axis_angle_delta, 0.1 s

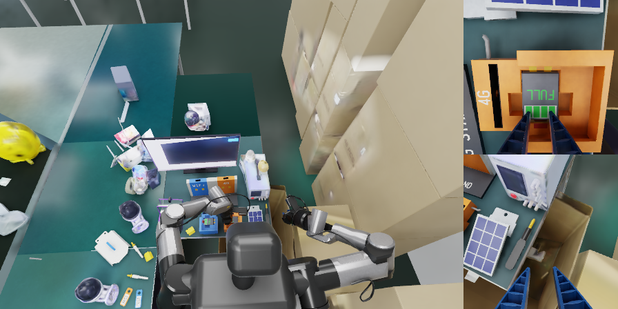R 362 -278 173, 52 25 -82, 43 -91 0, 26. L 384 29 57, 0 -18 -98, -100 2 0, 20. Camera -94 36 1450, 55 -3 -83, -5 -100 0

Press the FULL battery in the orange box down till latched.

right position: 0.0 0.0 0.0; gripper: 2.6
left position: 0.0 0.1 -0.4; rotation: -0.68 -0.40 -0.62 0.2; gripper: 2.0
